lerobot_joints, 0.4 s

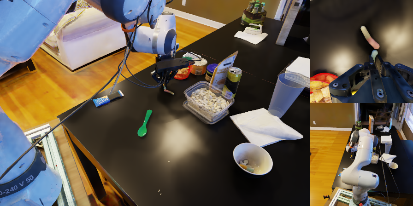R joints 5 54 22 -94 -30 142 -31, 603 285 14, 0 0 -100, -96 27 0, 12. Camera 149 -391 623, 38 64 -67, 85 -52 -1
{"j1.pos": 5.0, "j2.pos": 54.0, "j3.pos": 22.2, "j4.pos": -94.0, "j5.pos": -29.8, "j6.pos": 142.3, "j7.pos": -31.0, "grip.pos": 14}

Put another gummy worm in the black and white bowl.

{"j1.pos": 4.9, "j2.pos": 53.4, "j3.pos": 22.2, "j4.pos": -94.4, "j5.pos": -29.7, "j6.pos": 142.0, "j7.pos": -30.9, "grip.pos": 0}
